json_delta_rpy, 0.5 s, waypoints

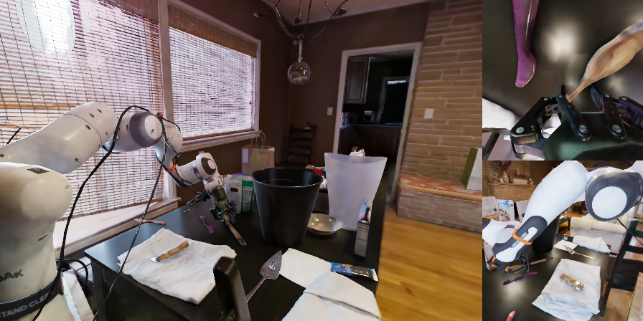R 692 141 13, 1 -53 -85, 100 1 0, 49. Camera 12 -601 533, 70 68 -22, 70 -71 1

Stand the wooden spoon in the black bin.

{"arm": {"position": {"x": -1.4, "y": -1.4, "z": 4.0}, "rotation": {"roll": -0.3, "pitch": 0.1, "yaw": 0.0}, "grip": 0.06}}
